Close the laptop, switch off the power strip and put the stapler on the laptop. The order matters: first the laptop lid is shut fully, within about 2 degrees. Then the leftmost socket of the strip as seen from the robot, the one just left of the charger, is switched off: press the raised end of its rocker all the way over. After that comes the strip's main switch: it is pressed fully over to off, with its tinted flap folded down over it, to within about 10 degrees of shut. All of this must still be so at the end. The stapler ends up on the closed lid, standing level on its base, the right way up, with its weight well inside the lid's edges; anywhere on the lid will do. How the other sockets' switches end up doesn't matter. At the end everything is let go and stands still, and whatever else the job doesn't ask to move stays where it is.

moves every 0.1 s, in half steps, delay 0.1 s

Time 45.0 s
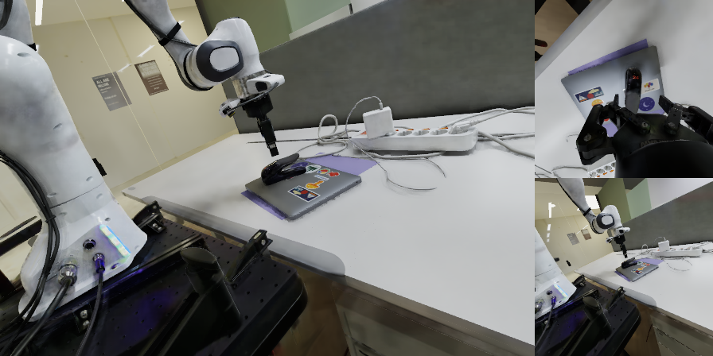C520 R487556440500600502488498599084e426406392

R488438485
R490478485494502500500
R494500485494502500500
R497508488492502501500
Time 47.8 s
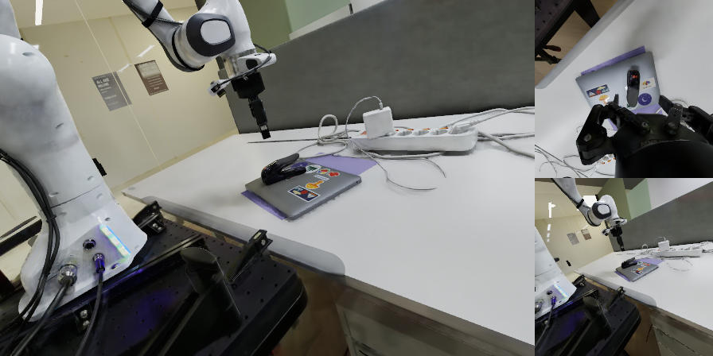C520 R486545439500600499488501599084e419401385

done
